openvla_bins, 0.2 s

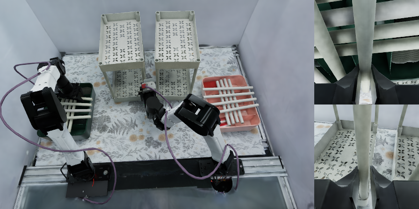R -61 -100 979, -23 -87 43, 97 -21 10, 15. L -393 -27 998, 3 49 87, 10 -87 49, 13. Camera 929, -2 -49 -87

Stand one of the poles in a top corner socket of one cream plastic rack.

128 128 128 128 128 128 0 128 128 128 129 128 129 0
